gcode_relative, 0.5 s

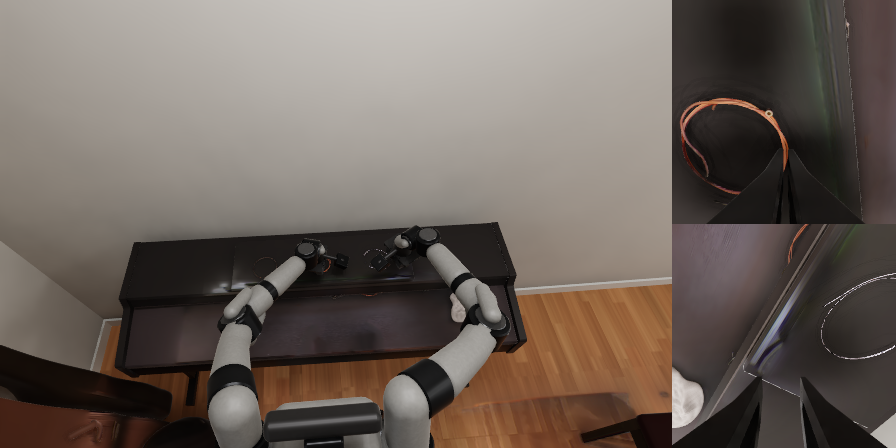R 513 -253 196, 0 1 -100, 86 51 0, 23. L 550 14 117, -1 -1 -100, -97 25 0, 3. Camera -97 -18 1318, 57 -3 -82, -7 -100 -1

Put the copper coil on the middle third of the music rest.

T1 G91 G1 X0.0 Y0.0 Z0.0 A0.0 B0.0 C0.0 S24.0
T2 G91 G1 X-0.3 Y0.4 Z9.4 A0.0 B0.3 C0.0 S23.9
